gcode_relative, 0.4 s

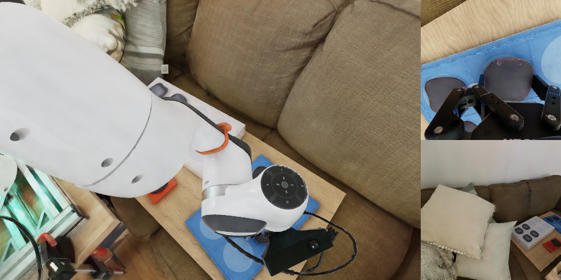R 398 -516 218, -2 -5 -100, -91 41 0, 76. Camera 278 -518 880, 30 42 -86, 70 -71 -11

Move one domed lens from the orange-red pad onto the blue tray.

G91 G1 X0.1 Y-0.2 Z-6.5 A0.1 B0.0 C-0.2 S36.3
